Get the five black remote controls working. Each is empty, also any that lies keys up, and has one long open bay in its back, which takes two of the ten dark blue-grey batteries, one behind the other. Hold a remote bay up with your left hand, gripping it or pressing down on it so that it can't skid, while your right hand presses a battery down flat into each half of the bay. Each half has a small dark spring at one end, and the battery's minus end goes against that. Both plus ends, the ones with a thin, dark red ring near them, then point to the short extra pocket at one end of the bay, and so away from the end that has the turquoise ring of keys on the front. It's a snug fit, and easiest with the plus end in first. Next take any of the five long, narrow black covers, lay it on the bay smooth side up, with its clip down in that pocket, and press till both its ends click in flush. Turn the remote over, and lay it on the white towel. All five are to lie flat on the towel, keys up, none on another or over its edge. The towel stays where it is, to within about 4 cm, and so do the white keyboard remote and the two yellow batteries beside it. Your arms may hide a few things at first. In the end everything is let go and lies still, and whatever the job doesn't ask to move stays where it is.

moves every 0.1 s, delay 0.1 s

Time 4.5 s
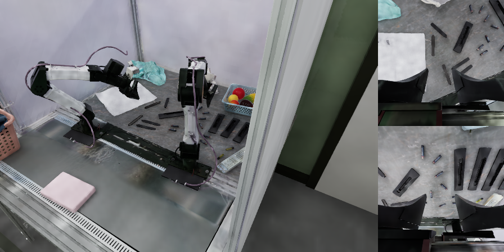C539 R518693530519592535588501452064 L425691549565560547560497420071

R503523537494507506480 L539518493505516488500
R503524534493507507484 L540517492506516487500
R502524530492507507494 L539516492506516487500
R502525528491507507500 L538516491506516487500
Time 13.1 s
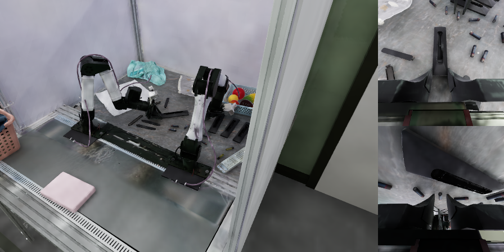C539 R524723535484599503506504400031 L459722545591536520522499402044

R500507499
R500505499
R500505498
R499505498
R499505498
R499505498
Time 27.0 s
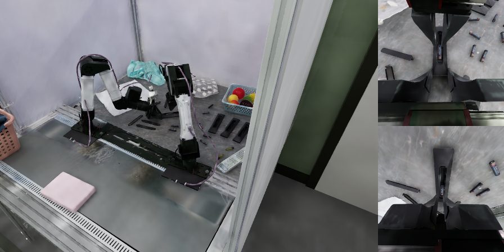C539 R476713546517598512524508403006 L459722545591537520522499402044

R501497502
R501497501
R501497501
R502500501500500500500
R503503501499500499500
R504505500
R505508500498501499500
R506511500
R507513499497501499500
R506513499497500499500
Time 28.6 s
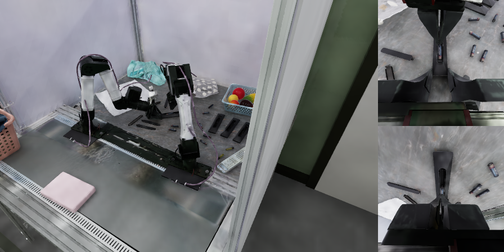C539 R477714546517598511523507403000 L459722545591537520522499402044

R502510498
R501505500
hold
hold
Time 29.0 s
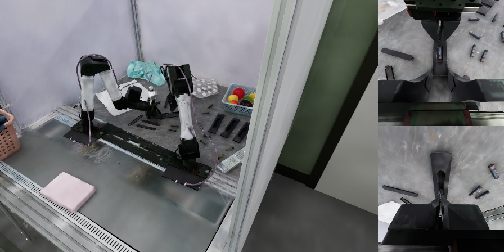C539 R477716546517598509523505403000 L459722545591537520522499402044

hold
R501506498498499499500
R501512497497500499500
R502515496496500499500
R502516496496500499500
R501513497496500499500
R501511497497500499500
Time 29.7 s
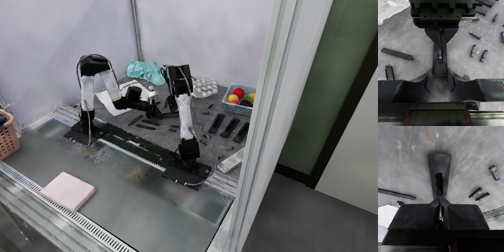C539 R478719545518598506524502403000 L459722545591537520522499402044

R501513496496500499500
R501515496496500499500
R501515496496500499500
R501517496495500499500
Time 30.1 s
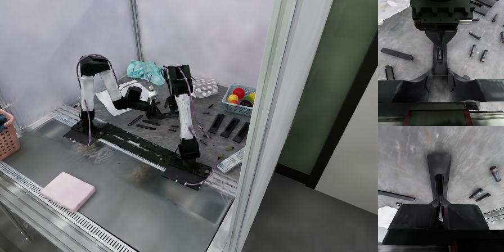C539 R478720545518598506524501403000 L459722545591537520522499402044

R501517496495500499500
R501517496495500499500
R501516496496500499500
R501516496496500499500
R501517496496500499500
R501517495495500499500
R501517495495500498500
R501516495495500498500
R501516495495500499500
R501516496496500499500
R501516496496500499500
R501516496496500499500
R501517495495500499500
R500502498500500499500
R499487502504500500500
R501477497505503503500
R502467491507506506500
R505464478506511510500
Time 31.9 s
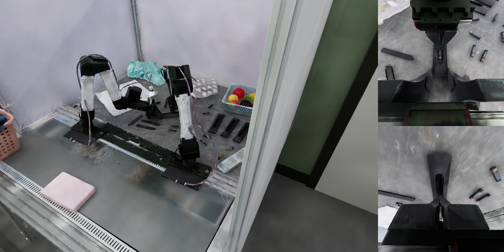C539 R478720545518598506523502403000 L459722545591537519521499402044

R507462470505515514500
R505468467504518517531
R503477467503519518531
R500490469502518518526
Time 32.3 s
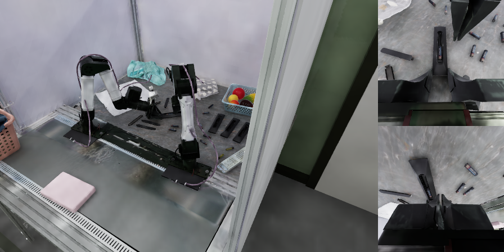C539 R483713534510599504511503401016 L459722545591537519521499402044

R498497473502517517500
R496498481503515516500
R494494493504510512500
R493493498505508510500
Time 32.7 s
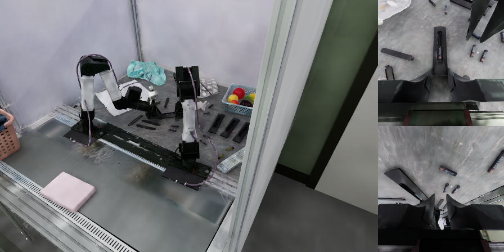C539 R485715522498600500495500400030 L459722545591537519521499402044

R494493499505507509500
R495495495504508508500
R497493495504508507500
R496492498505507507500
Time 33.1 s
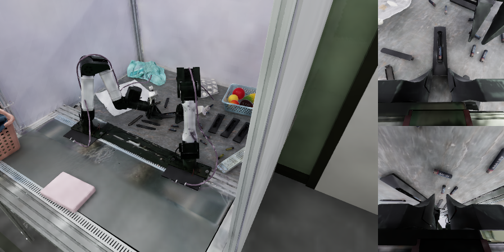C539 R485717520493600501490500401030 L459722545591537519521499402044

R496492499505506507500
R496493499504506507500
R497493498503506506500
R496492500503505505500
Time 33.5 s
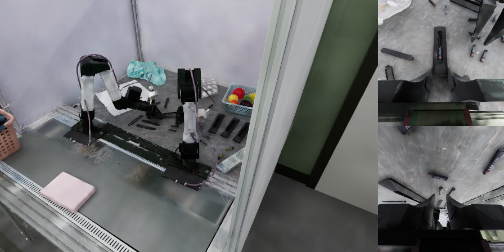C539 R486718518489599502485500401030 L459722545591537519521499402044

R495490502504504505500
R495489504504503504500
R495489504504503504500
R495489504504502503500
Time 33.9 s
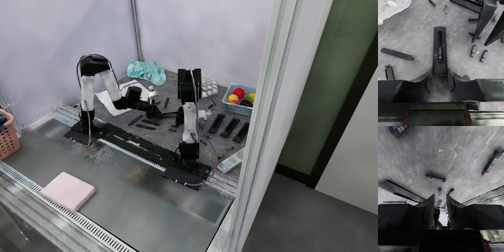C539 R486718517488599502484500401030 L459722545591537519521499402044

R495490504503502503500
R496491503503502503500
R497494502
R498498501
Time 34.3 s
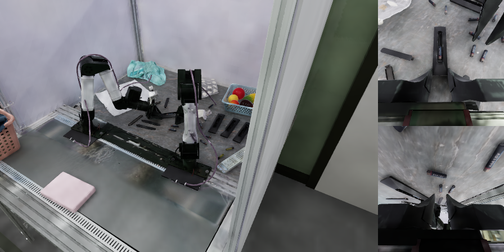C539 R485716518486599505482503402030 L459722545591537519521499402044

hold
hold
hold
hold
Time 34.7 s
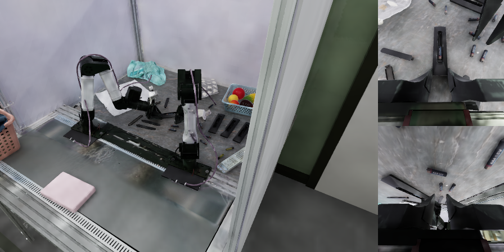C539 R484715518485599506481503402030 L459722545591537519521499402044

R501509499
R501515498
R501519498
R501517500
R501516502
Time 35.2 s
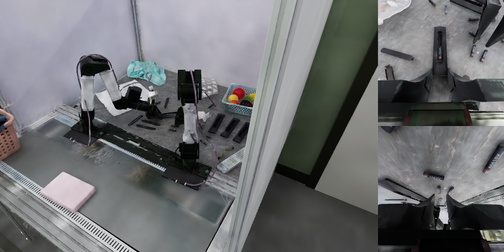C539 R485718517485599505481502402030 L459722545591537519521499402044

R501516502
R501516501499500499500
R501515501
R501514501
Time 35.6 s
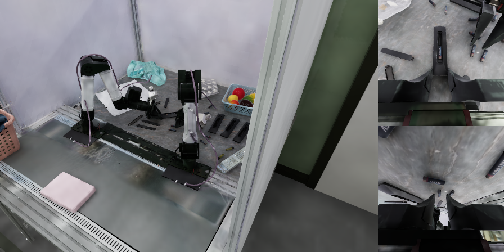C539 R485721517485599506481503402030 L459722545591537519521499402044

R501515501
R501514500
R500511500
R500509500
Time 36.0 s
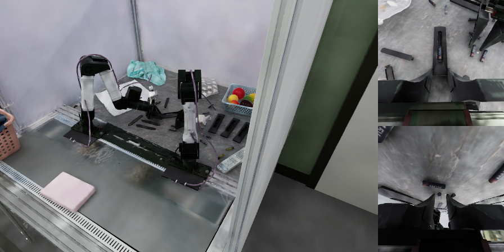C539 R485723517485599506481503402030 L459722545591537519521499402044

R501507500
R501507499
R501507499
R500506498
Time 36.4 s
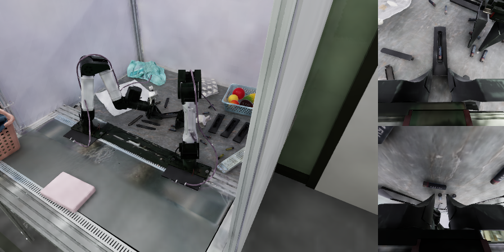C539 R485724518484599507481503402030 L459722545591537519521499402044

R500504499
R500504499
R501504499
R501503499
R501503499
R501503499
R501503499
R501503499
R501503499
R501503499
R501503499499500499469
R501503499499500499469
